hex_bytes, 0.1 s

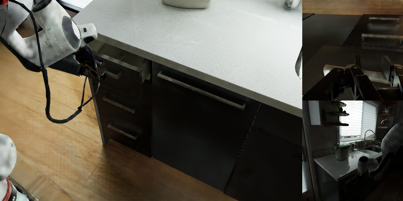R -193 866 820, 35 93 7, -81 27 52, 33. Camera 783, 0 78 63, 100 0 0

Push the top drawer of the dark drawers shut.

7798128338047AA80F9CA
